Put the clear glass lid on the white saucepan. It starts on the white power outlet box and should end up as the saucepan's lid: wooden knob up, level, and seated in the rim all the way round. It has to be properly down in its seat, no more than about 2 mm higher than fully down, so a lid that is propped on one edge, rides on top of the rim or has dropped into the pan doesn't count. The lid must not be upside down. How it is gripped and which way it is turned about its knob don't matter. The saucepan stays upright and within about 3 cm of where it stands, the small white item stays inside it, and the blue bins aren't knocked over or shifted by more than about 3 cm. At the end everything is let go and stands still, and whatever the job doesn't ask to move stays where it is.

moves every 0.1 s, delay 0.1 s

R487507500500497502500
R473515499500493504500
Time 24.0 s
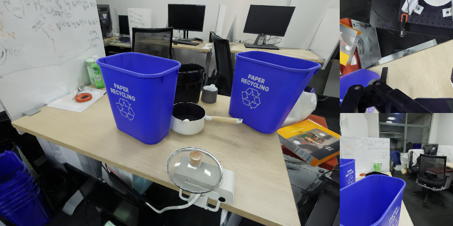C533 R610522334524597501435517426088e672461243

R450527498500488508500
R433537497500484511500
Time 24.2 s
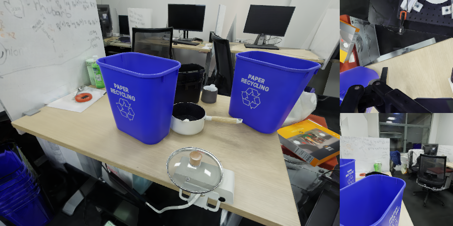C533 R606524334522597502437516424088e672460244

R424543496500481512500
R421546496499480512500
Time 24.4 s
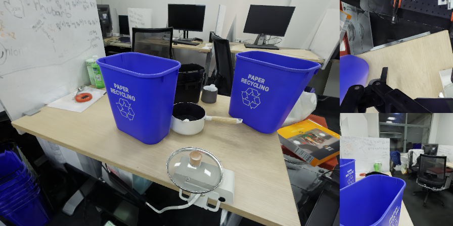C533 R596529334516599504442513420088e672459247

R421546496499479512500
R420545496499479512500
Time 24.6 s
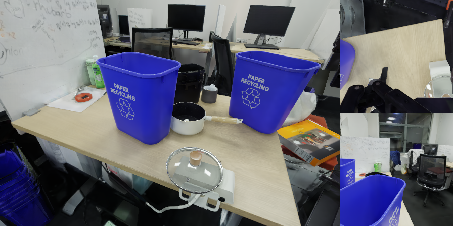C533 R584536333510599506450510414088e670456252

R420546497499479513500
R420546497498479513500
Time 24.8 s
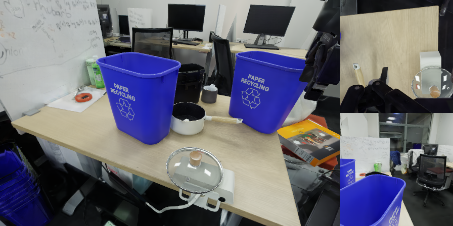C533 R572543332503600507459507409088e666453257

R422548497498479513500
R422550498499479512500
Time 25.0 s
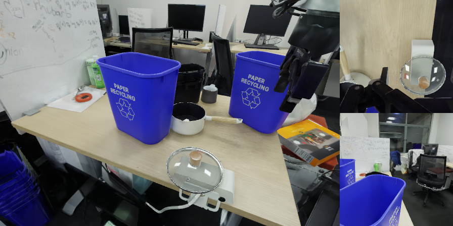C533 R560549331495600507468505405088e660450263

R424554499499479512500
R426557500499479512500
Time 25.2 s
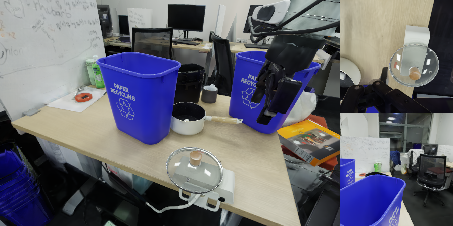C533 R549557330488599506478503402088e653448269

R435554502499482511500
R443550505499484510500
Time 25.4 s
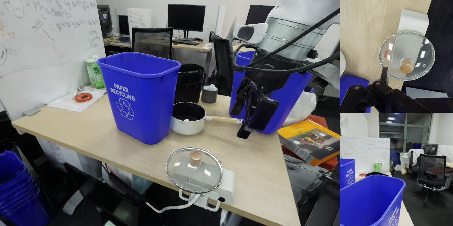C533 R539565329481598504488501401088e644446276

R455540508500490506500
R464531509500494504500
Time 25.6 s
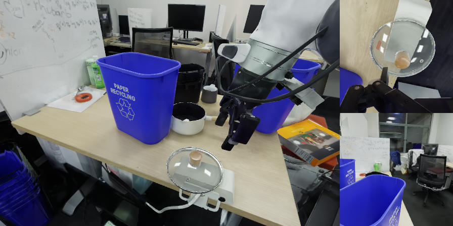C533 R532573328477597501495500400088e634447281

R475517508500497502500
R483507507500498502500
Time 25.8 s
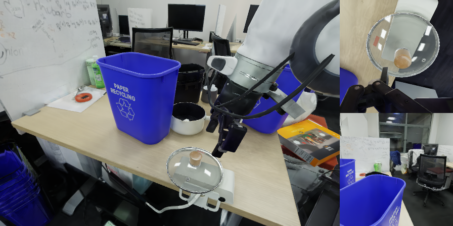C533 R528578328476597500498500400088e627448284

R489499506
R492496505501499503500
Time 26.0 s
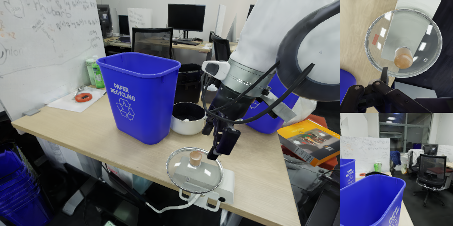C533 R526580329477597500498500400088e624448285

R494495504501499503500
R495496504
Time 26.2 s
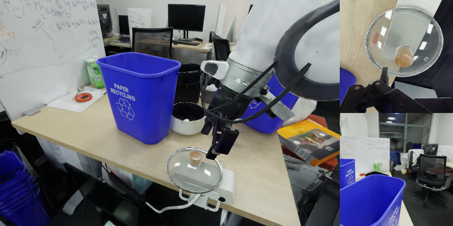C533 R526580329476597500498500400088e624448285

R496497503
R497498502
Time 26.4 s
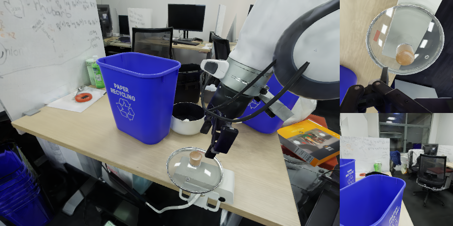C533 R525580330475597500499500400088e624448285

R498499501
hold
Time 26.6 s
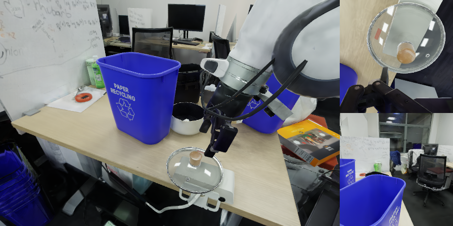C533 R524579330474597501499500400088e624448285

hold
hold
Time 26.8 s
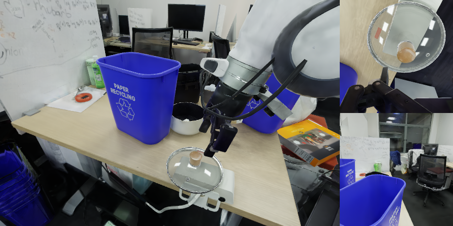C533 R524579330474597501499500400088e624448285

R499512504
R498525509
R497536511
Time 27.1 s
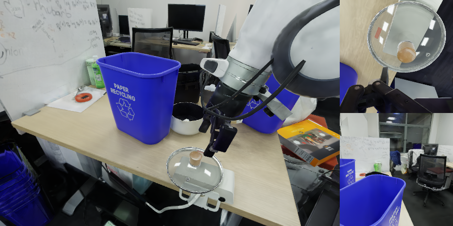C533 R524580330473596501499500400088e623449286

R495544511
R492541509
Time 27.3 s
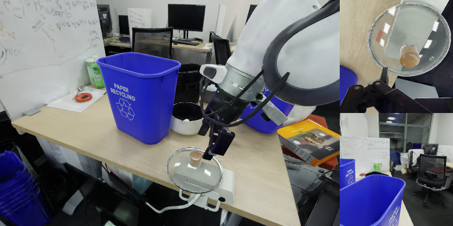C533 R524585332473596501499500400088e620450287

R490536506
R489527502
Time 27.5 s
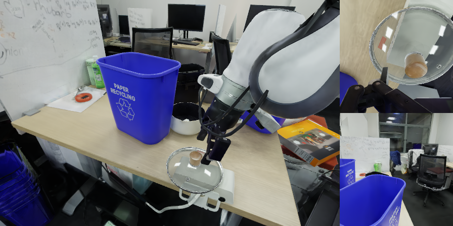C533 R524591333474597501499501400088e614452290

R489520500
R492512499
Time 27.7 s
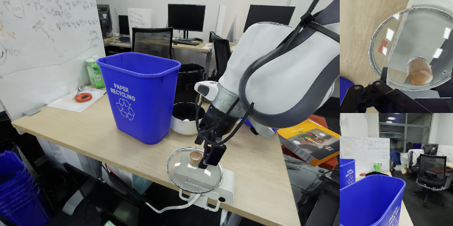C533 R523595334474597501499501400088e610454291

R494506499
R496502499
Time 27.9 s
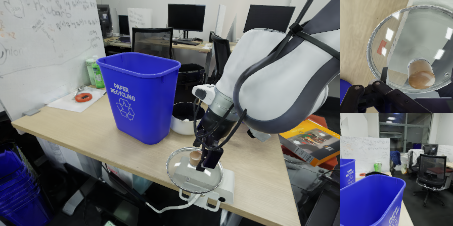C533 R522597334475597501499501400088e608455292

R497500499
R498499499
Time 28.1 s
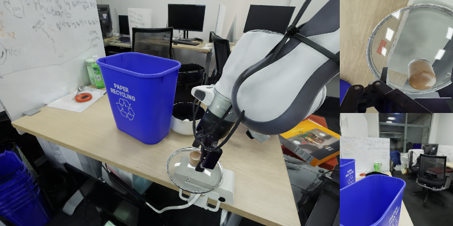C533 R522597334474597501499501400088e608455292

hold
hold
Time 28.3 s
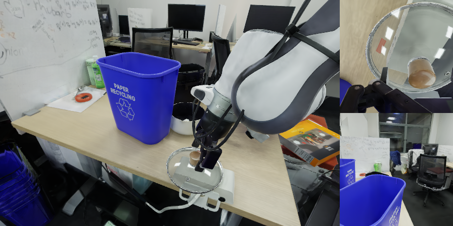C533 R521597334474597501499501400088e608455292

hold
hold
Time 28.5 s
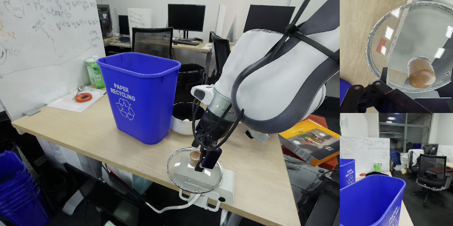C533 R521597334474597501499500400088e608455293

hold
R500500499500500500460
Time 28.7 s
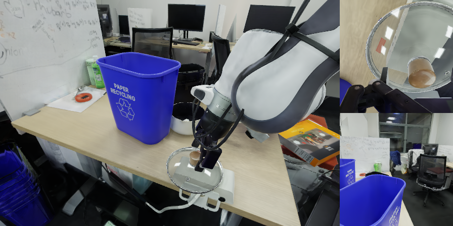C533 R521597334474597501499500400088e608455293

R500500500500500499460
R500500500500500499460
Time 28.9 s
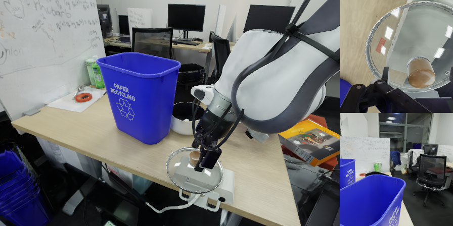C533 R521597334474597501499500400081e608455293

R500500500500500499460
R501501500500500499460
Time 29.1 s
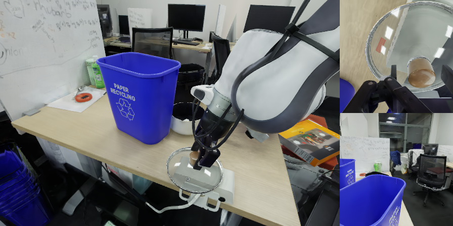C533 R521597334474597501499500400062e608455293

R501501500500500499460
R501501500500500499460
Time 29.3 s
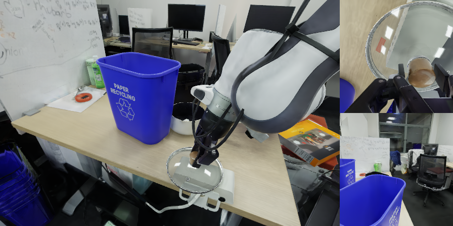C533 R521597334474597501499500400043e608455293

R501500500500500499462
R501500500500500499463
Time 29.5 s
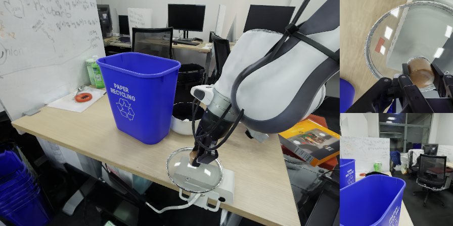C533 R521597334474597501499501400037e608455293

R501500499500500500463
R501501499499501500463
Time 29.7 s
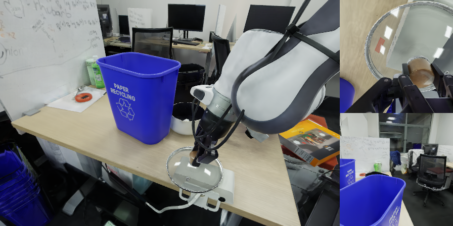C533 R521597334474597501500501400037e608455293

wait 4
R501493499
R501486499
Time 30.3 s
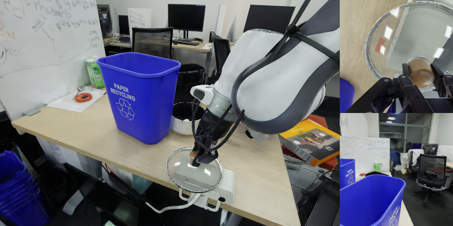C533 R521597334474597501499501400037e608455293

R501472500
R501457501
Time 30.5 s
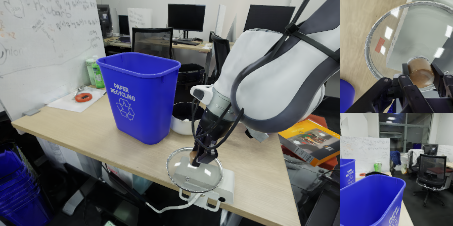C533 R521597334475597500499500400037e608455292

R505441511
R509430520502499501490
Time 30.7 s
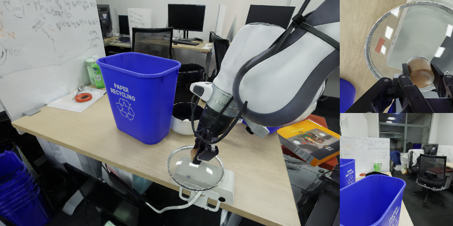C533 R522594334476597499499499400037e611453292

R519439536
R526452548502500500490
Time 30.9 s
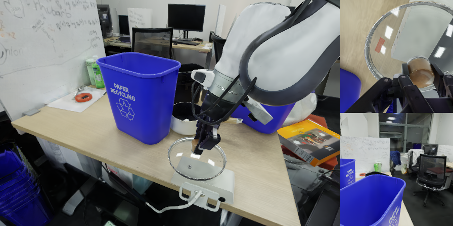C533 R522585337476597499499499400037e616451290

R530470558
R530483563502498499490
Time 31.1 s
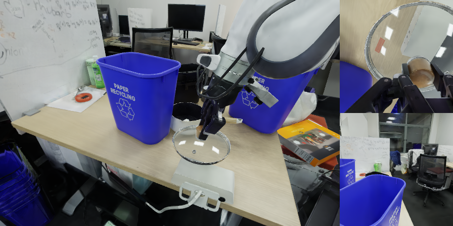C533 R526579345476597500497499400037e621450290

R525490566502496499490
R519493568502496499490
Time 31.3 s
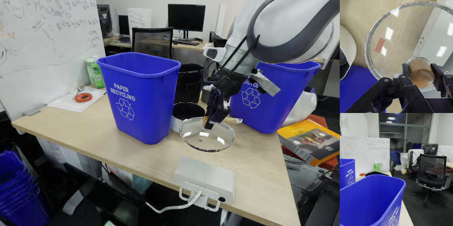C533 R532577354477597500495499400037e622450291

R511496570502496499490
R505497572502496499490
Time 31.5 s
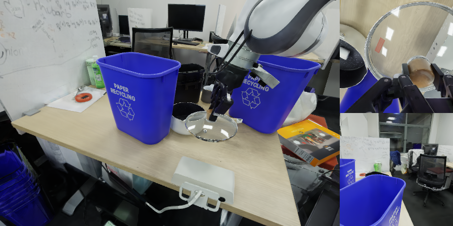C533 R536577364478598500495499400037e621450294

R497499573502495499490
R491500575502495499490
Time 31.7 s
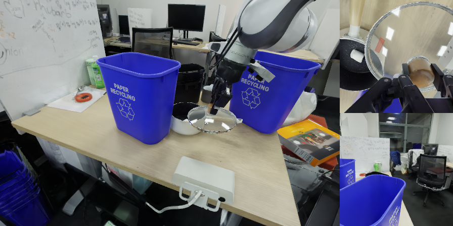C533 R539577374479598501495500400037e619452298

R483501575502496499490
R477501576502496499490
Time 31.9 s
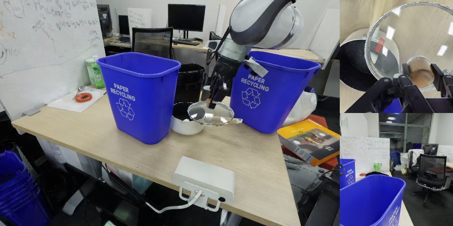C533 R539578384480598501496500400037e615455302

R473501569501496500490
R470501562501496500490
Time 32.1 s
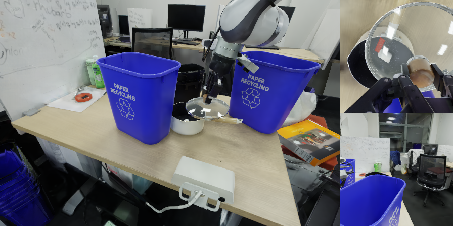C533 R537578394482598502496501400037e611458308

R472500550501496501490
R474499539501496501490
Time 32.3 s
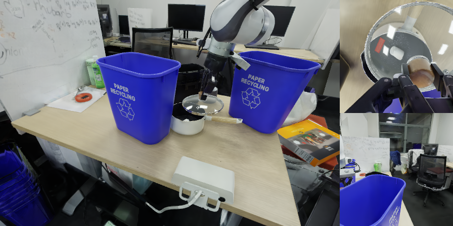C533 R534579402483598502496501400037e607463313

R480497526501496502490
R485494516501496502490
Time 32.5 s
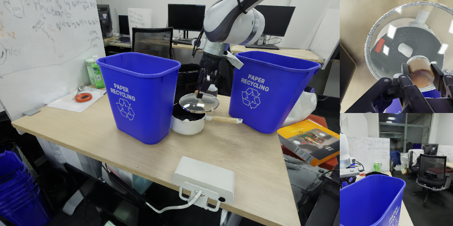C533 R532581407483599502496501400037e604466316

R489492509501496502490
R492491505501497502490
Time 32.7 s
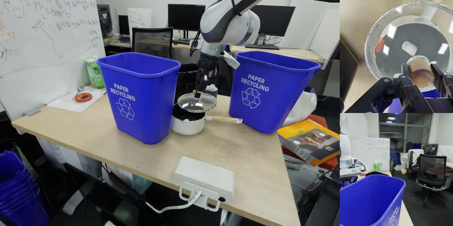C533 R530581409483599502496501400037e602468318

R493490504501497502490
R494491503501497502490
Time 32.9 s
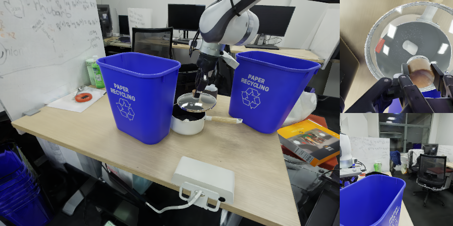C533 R530581410483599502497501400037e602468318

R495492502500497502490
R497495501
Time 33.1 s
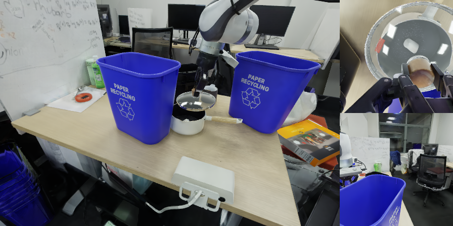C533 R529580410483598502498502400037e602468318

R498497500
R498499499
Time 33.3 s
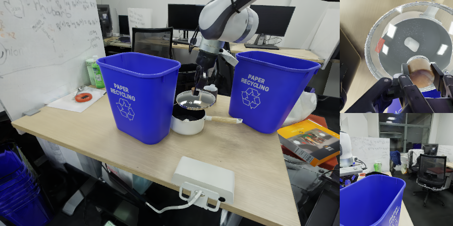C533 R529579411482598502499502400037e602468318

R498500498
R499500498
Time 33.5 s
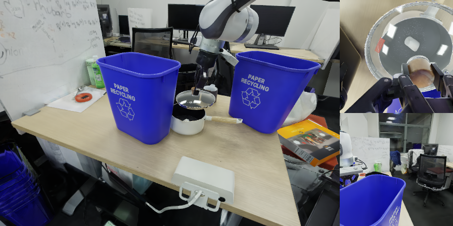C533 R529579411482598502499502400037e603468318

hold
hold
